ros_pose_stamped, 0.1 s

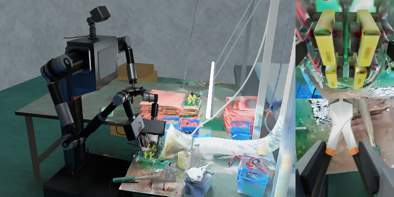R 463 -360 164, 31 1 -95, 5 -100 0, 29. L 432 -127 42, 2 -34 -94, 100 10 -1, 73. Camera 960 -1611 924, -33 88 -34, 94 35 0
right_pose: {position: {x: 0.4626, y: -0.3602, z: 0.1640}, orientation: {x: -0.987, y: -0.025, z: -0.158, w: 0.002}}
right_gripper: {position: 0.0295}
left_pose: {position: {x: 0.4319, y: -0.1267, z: 0.0419}, orientation: {x: 0.661, y: 0.730, z: -0.121, w: 0.124}}
left_gripper: {position: 0.0728}

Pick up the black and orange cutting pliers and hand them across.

right_pose: {position: {x: 0.4628, y: -0.3603, z: 0.1640}, orientation: {x: -0.987, y: -0.025, z: -0.158, w: 0.002}}
right_gripper: {position: 0.0000}
left_pose: {position: {x: 0.4320, y: -0.1267, z: 0.0421}, orientation: {x: 0.660, y: 0.731, z: -0.120, w: 0.123}}
left_gripper: {position: 0.0701}
